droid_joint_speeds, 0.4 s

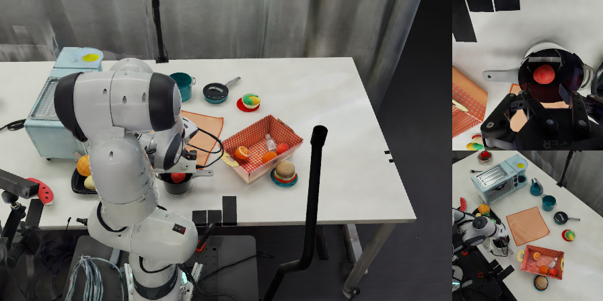R joints -18 -1 16 -165 13 178 -15, 404 -31 91, 23 -1 -97, 1 100 -1, 57. Camera -450 -179 1157, 65 -1 -76, -2 -100 0

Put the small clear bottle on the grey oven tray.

[-0.11, -0.22, -0.17, 0.14, -0.13, -0.38, -0.22, 0.35]
